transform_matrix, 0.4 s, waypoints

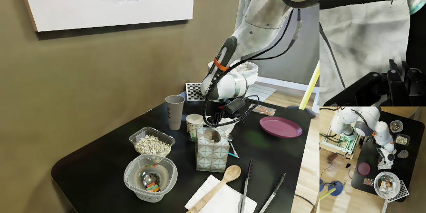R 544 -135 14, 0 0 -100, 2 100 0, 9. Camera 186 594 553, 64 -61 -46, -70 -72 -3
matrix: -1.000 0.018 0.003 0.544 0.018 1.000 0.003 -0.135 -0.003 0.003 -1.000 0.014; gripper: 0.009

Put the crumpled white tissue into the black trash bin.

matrix: -1.000 0.018 -0.006 0.540 0.018 1.000 0.005 -0.151 0.006 0.005 -1.000 0.099; gripper: 0.000
